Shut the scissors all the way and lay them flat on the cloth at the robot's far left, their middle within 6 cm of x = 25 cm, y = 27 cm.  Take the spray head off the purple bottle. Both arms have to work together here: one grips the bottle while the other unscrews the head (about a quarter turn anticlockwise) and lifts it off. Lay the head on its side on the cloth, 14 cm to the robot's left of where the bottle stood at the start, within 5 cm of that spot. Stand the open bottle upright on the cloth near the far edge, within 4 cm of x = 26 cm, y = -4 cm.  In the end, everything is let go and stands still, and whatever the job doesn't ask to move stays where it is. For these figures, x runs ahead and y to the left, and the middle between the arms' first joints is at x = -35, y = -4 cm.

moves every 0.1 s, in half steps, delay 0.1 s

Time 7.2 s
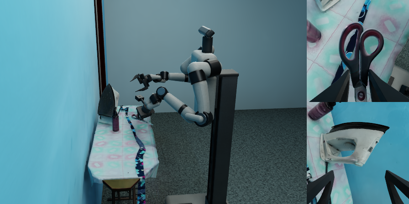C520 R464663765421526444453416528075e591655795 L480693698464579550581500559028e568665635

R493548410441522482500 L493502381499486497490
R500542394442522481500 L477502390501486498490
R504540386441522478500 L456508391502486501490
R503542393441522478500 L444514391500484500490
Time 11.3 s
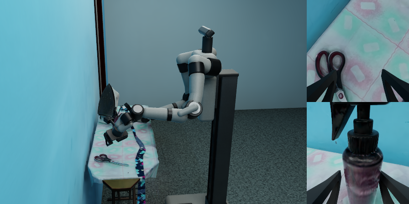C520 R439701702408509461461501592052e562675748 L445694626468584544580499560066e549646621

R501504503501500498485 L505432589482576500500
R502504501500500500485 L507436590481576501500
R500502500500500500485 L510440587480576503500e460426495
R499500502500500500492 L508436588481576506500e454422501
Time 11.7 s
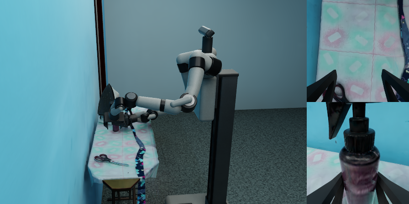C520 R439701702409509461461501592043e562675748 L447682646493589544600503509066e542635620

R499496502500500500492 L507426585482576513500
R500494500500500500492 L505428580483572516500
R500488500507500504490 L508438588485574519500
R500480500513498509490 L512448597485576519500e461442527
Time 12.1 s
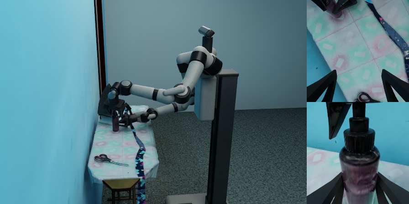C520 R439701702409510461461500592042e562675748 L448669662505594533589510456066e534624622

R499482502524500515490 L505460584485574524500e462440530
R500484500531500519490 L494462576489572528500
R498484495526498516490 L485482571494570533500
R499488497517498511490 L485504571497572532500e464480551
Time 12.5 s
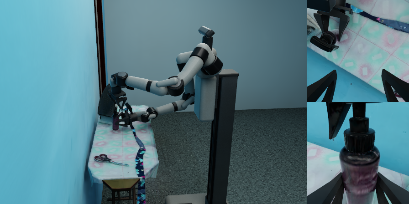C520 R439699703408509462461481590042e562675750 L449663678503598521552517416066e527617629

R499490497508500506490e503502490 L486514569497568530500e466478552
R500492496e506502485 L483506561497562532500
R500492496 L489498555500546525500
R497494501 L494500542501530516500
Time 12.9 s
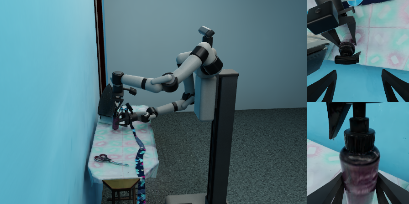C520 R439699702408508462461475589042e562675750 L446666690491597521505521402066e521616638

R497492501 L499508515499514506500e493498512
R498492499 L503508504e499494502
R498494499 L502502496
R498496499 L499496497
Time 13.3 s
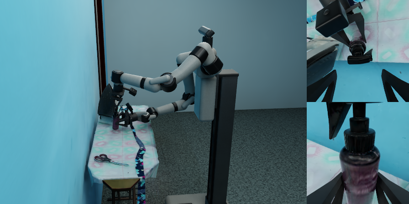C520 R439699702408508462461475589042e562675750 L445666694488597523494523403066e519616642

R498496499 L499498497
hold
hold
hold
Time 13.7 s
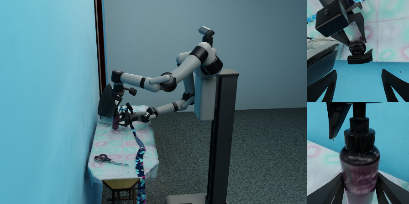C520 R439698702408508462461475589042e562675750 L445666694488597523494522403066e519616642

hold
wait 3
L496510503
L495520504500498500500
L495536509
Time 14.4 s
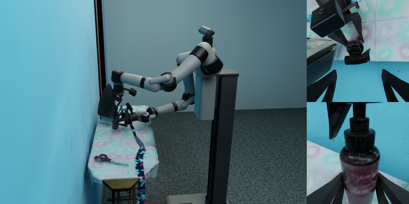C520 R439698702408507462462475589042e562675750 L445667693487597521495520402066e519617642

L494546520505498498500
L497546519504498497500
L501538519
L501524516
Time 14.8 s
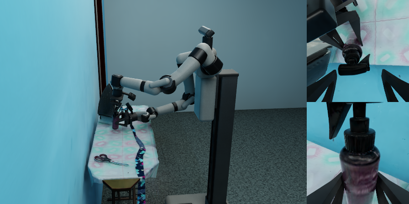C520 R439698702408507462462475589042e562675750 L443675694487597520496520402066e519621645

L500516513
L502512508
L502506508
L502502505e500494500
